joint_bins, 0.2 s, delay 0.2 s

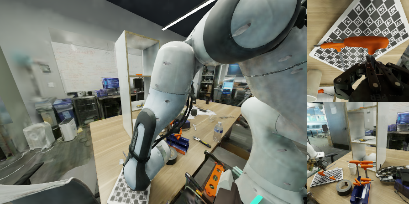R joints 57 38 -10 -134 38 192 8, 441 327 90, 34 8 -94, -8 100 6, 9. Camera 49 459 597, 78 -56 -27, -58 -81 0

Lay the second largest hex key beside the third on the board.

127 133 129 131 128 130 129 0
